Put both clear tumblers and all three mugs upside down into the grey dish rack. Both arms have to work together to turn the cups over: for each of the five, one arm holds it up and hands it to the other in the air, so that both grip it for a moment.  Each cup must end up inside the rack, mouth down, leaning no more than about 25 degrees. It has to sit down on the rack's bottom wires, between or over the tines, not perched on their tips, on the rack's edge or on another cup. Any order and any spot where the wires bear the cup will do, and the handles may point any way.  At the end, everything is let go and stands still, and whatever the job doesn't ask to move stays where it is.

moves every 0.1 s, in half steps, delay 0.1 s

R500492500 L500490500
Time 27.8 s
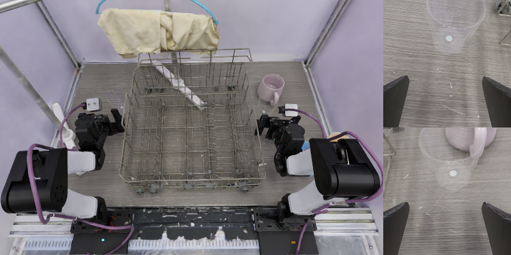C561 R573694370499526597600507499089 L416689373496530595599489508089

R500484500 L501480502
R499458503 L500446504
R499430507 L499408510
R501396511 L500356516507500501500
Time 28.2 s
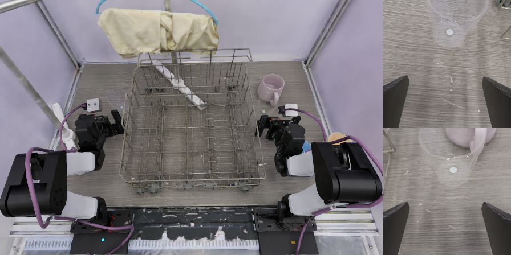C561 R573693369499528596600507499089 L416689372496533594599489508089

R501378515 L500330516507500501500
R508378510495500498500 L506330503498500501500
R515390503485500497500 L512344489488502500500
R532410496472502495500 L529370473476504502500
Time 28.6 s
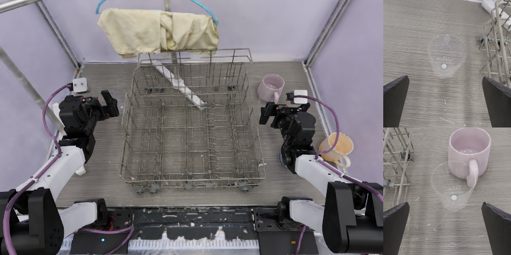C561 R574671372499520598600507499089 L416660376496524597599488507089

R546422493463502491500 L545386462470504503500
R557428487458500489500 L566402446463506507500
R562426484455496488500 L574408435458506511500
R562424480453494489500 L566420430460504515500
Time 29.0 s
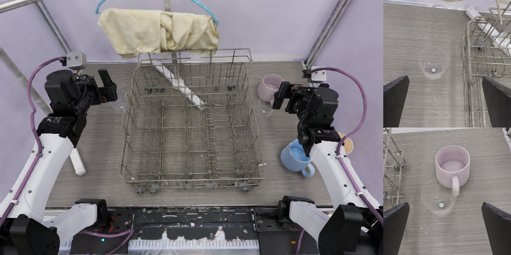C561 R582653373504529595600503494089 L424638374501532595600491502089

R558428477451492493500 L556434431461500517500
R552432474452490496500 L533470443465496515500
R548432471454490500500 L516488455469494515500
R544438472458488502500 L496502468478492510500
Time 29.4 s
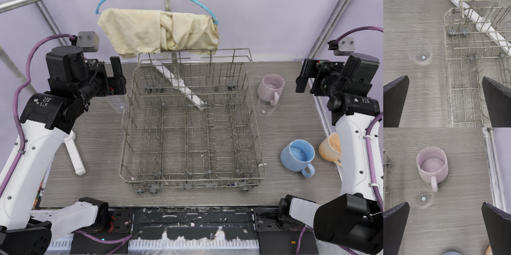C561 R594637374507545589600498493089 L436625366504544590600497497089

R542442473461488503500 L490500478488490507500
R533458473464488506500 L491494487496492502500
R527468474468488508500 L494486494500494500500
R513484474474490507500 L499482498504496498500
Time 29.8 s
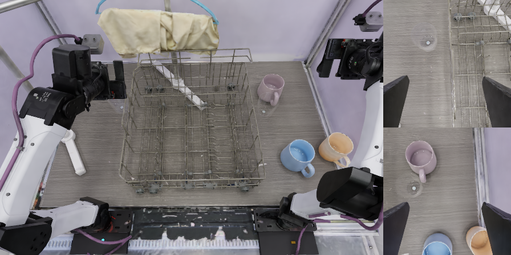C561 R604625373507557582600497494089 L435627363500552585600502498089

R504492477481490506500 L499480498505496497500
R493500479487490505500 L500480500505496497500
R490498485493492504500 L500486500
R492496490496494502500 L500490500
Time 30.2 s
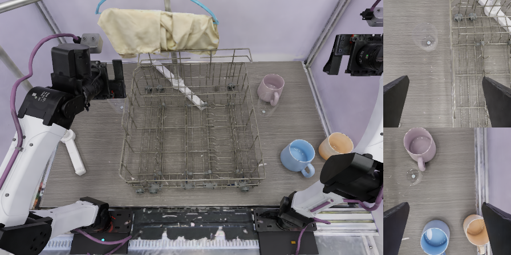C561 R606624371503565576600500496089 L435626363499552586600501500089

R495492496 L500496500
R496490497
R498488501504494500500
R498490501
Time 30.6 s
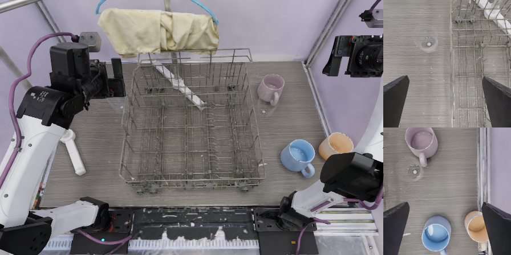C561 R606624370502566575600500497089 L435625363499551586600501501089

R498492501
R498494501
R498496501
hold
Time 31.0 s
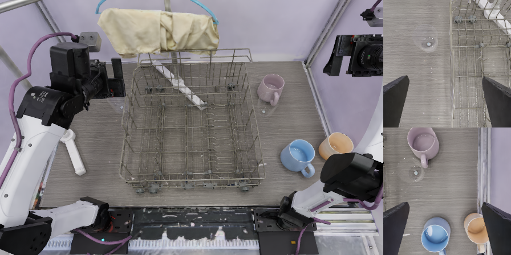C561 R606623370501565576600501499089 L435625363499551586600501501089

hold
hold
R505512493496504500460
R510524485494508501460
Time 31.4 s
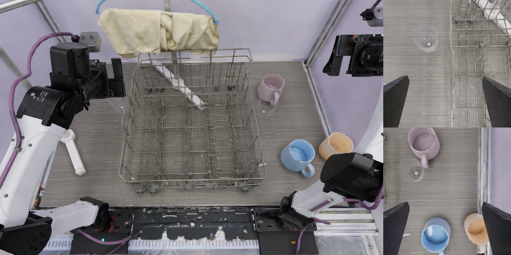C561 R605623370500565576600501499084 L435625363499551586600501501089

R523560467485516501468
R534594450477524504495
R549622430472534504500
R557632421470540500500
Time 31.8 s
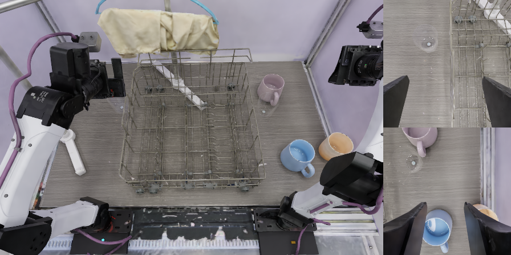C561 R608634365502572569600504494047 L435625363499551586600501501089

R562640418472542499500
R564642417471542497500
R560632426474540498500
R557618433476538497500
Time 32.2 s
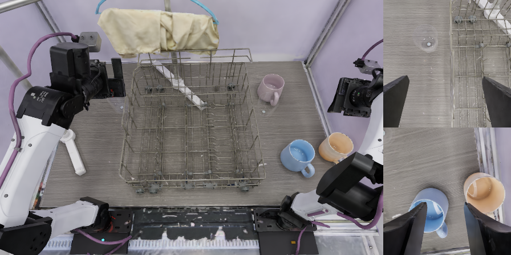C561 R614654353509582556598504478047 L435625363499551586600501501089

R544584451482530496500
R534560463488524495500
R523532479493516495500
R513522486495512496500
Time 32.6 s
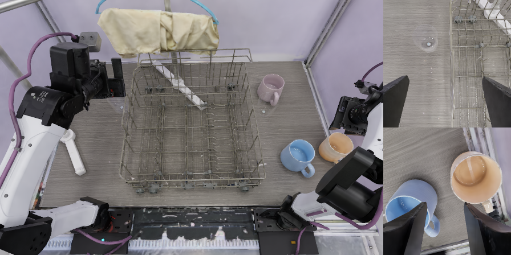C561 R621669344515588544593502464047 L435625363499551586600501501089

R506514490496508497500
R503514489496508497500
R500514488495508498500
R500516487496508500500
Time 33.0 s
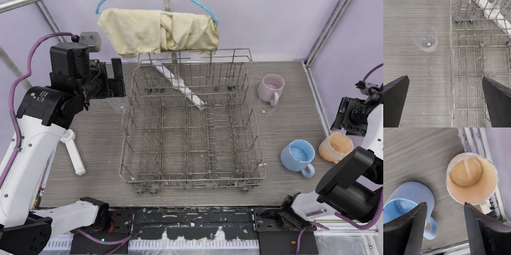C561 R622670344517588544593500463047 L435625363499551586600501501089

R499512489496506500500
R499504494
hold
R500496500
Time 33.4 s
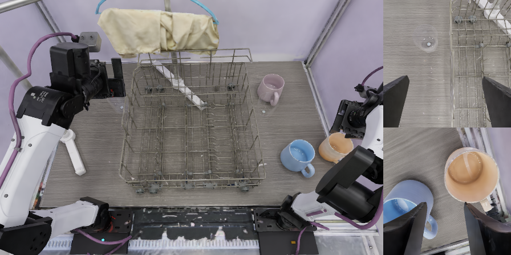C561 R622672342518589541592500461047 L435625363499551586600501501089

R498496501
R498496501
hold
hold
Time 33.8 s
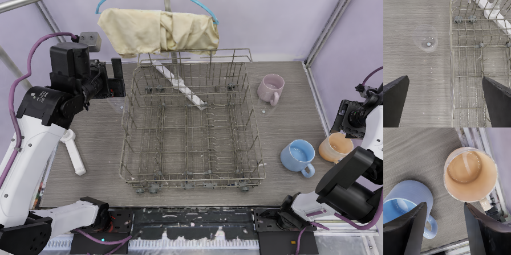C561 R622672342519589541592499460047 L435625363499551586600501501089

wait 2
R499508503
R501514506
R505534513
R508552519
R510570522
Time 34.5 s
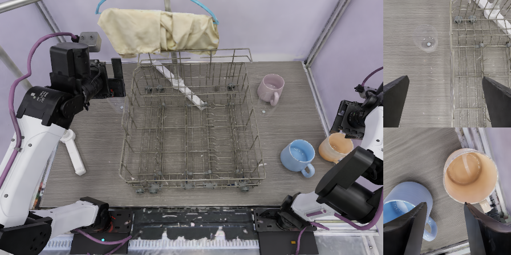C561 R622673342519589542592499460047 L435625363499551586600501501089

R510584526
R509586525498500501494
R508580523500500500494
R508566519502500499491
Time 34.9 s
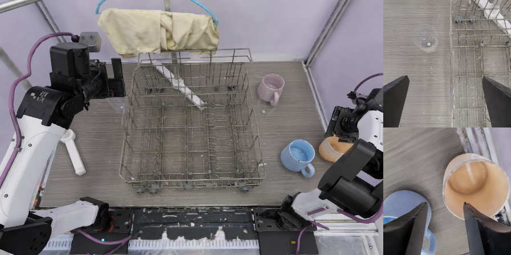C561 R623683344518589541592500460045 L435625363499551586600501501089

R507556517502500499494
R506542515
R504534511
R502526508
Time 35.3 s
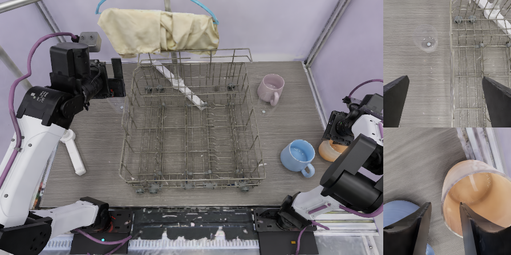C561 R624691345519589542591500460036 L435625363499551586600501501089

R498522505
R497520504
R496520502
R496520502
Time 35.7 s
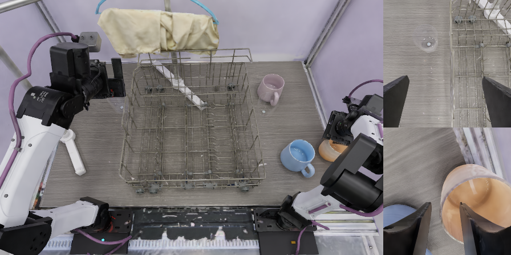C561 R625692346520588543591499459036 L435625363499551586600501501089

R496520500
R496518500
R496510500
hold
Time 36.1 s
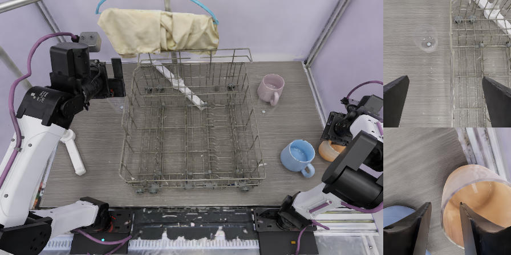C561 R624694346518589542592500460036 L435625363499551586600501501089

hold
hold
hold
R502498499502500499464
R500498500502500499464
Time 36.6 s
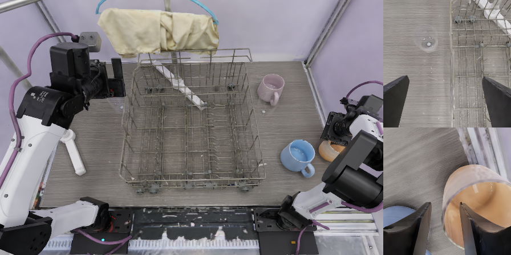C561 R624694346518589541592500460036 L435625363499551586600501501089

R500498500502500499477
R502498499502500499495
R502498499499500498495
R502498499499500498495
R501486497 L507502496502500492471
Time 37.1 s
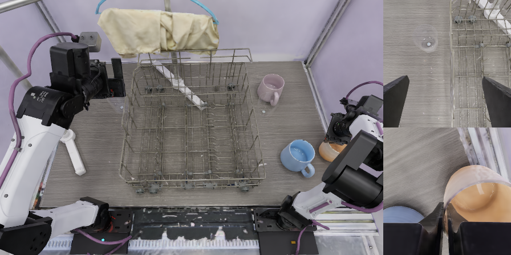C561 R624694346518589541591500460005 L435625363499551586600501501089

R498474496 L513504491505500484471
R493442492 L533510482508500461479
R492408489 L553518476513500440500
R489366483 L578522476516502416500
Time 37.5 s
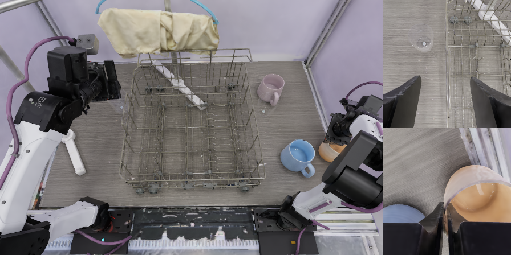C561 R623694345517590540591501460005 L437626361503549587600493501060

R492328490508498493495 L598520479518506399500
R479314495514500497495 L613512486514510388500
R459320492517502502495 L623506492513514381500
R424336498522506515495 L628498496507520380500
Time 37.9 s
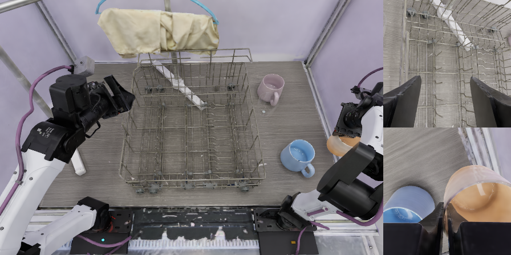C561 R622673344519589542591500459005 L448633355523538589588453498060

R394348506526508527495 L629494494503526380500
R365354516534510538495 L622486486498530383500
R351352524541512546495 L616478478494534385500
R342356527543512554495 L599472469494536396500
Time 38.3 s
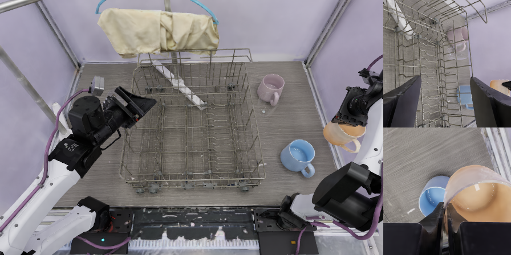C561 R608654346512585551589513457005 L466639353548522585552415493060

R335356528545512562495 L584472466492536406500
R331362533543508570495 L559472470493528429500
R329366537539506576495 L541470475495522446500
R325372543535502586495 L523470483500514463500
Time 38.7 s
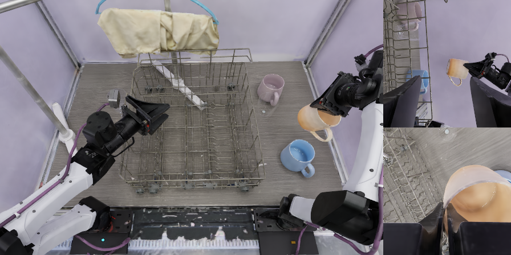C561 R585639350493576564580543458005 L478640348564505576514401495060

R323374551531498590495 L511478492502508478500
R321378561525492596495 L504494495500504488500
R317386566520486599495 L504506498499504494500
R314412565509480600495 L504510500
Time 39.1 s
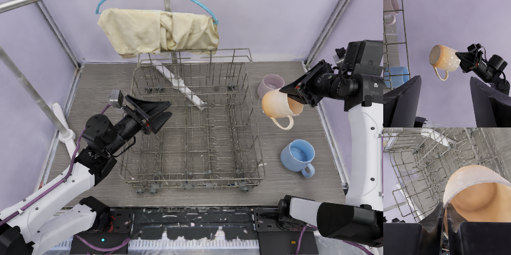C561 R559628356466563570558573463005 L480635347567496574502400493060

R313438566498474601495 L504514500
R314464556486470596495 L503516501
R317472545485466593495 L500510500
R336472526485466581495
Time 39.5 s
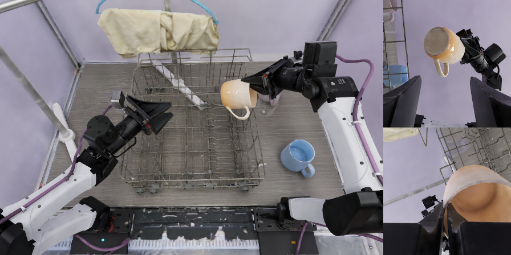C561 R530629364436548560528587460005 L480637347568496573501400494060

R354470509490466574495
R394458498498472558495
R425450493503478546495
R458440493509484534495
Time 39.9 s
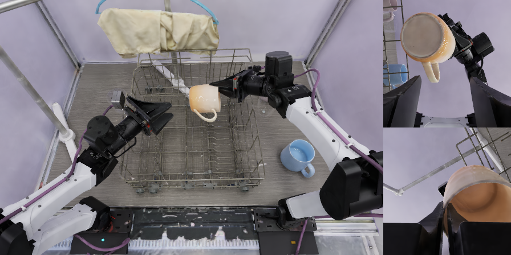C561 R509635366418535546508586449005 L480636347569496573501400493060

R477436496513488525495
R488444495512490518495
R490454494510490515495
R491458491509490513495
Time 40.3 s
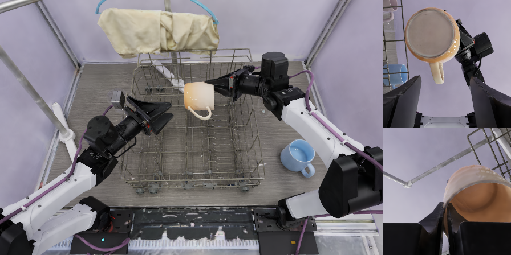C561 R506633366415528545503587450005 L480636347569496573501400493060

R492462493508492511495
R492466493509492509495
R495474496507494505495
R496480497506496503495
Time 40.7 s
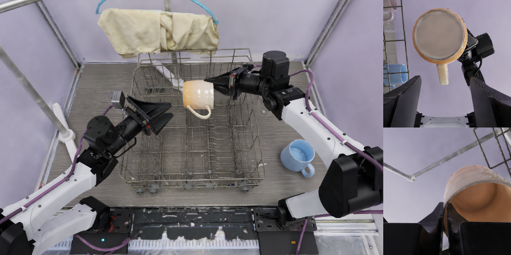C561 R506630365413524543501588452005 L480636347569496573501400493060

R498486501
R499488503
R500492504
R500492504
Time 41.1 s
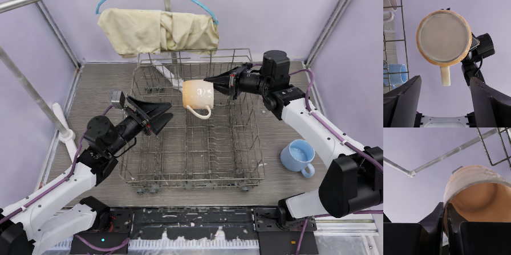C561 R505628365412522541500588453005 L480636347569496573501400493060

R500494504
R501496502
hold
hold
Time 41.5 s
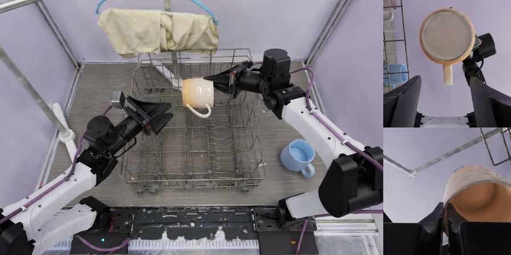C561 R505627365412522542500589454005 L480636347569496573501400493060

hold
L510500501
L522500502498500501500
L544498506496500500500
L567488509496500500500
L584476516
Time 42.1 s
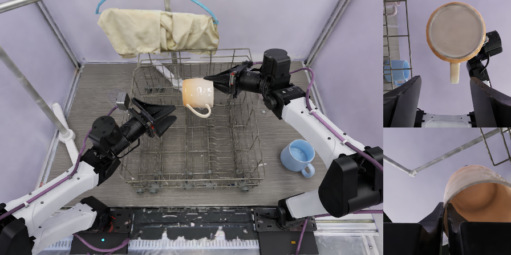C561 R505627365412522542500589454005 L485640346571500571503400497060

L590460524502492495500
L579458528503490494500
L565456531507488492500
L540454531509488491500
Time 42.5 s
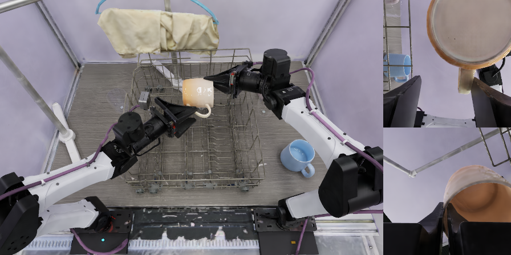C561 R505627365412522542500589454005 L500642346573505568506400501060

L524454528509488488500
L511452519509490488500
L506450515509492488500
L504450511509494488488
